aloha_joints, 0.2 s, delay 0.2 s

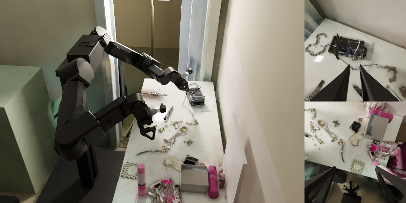R joints -32 69 29 -125 -70 -28 87, 358 -338 237, 32 9 -94, 25 -97 0, 99. L joints 48 -27 -65 93 28 80 -75, 533 212 129, 59 26 -77, 41 -91 0, 23. Camera 455 -1309 1062, -8 82 -56, 100 9 0
[0.836, -0.472, -1.126, 1.619, 0.497, 1.399, -1.314, 0.23, -0.562, 1.199, 0.505, -2.174, -1.224, -0.491, 1.511, 0.99]

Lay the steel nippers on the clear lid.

done
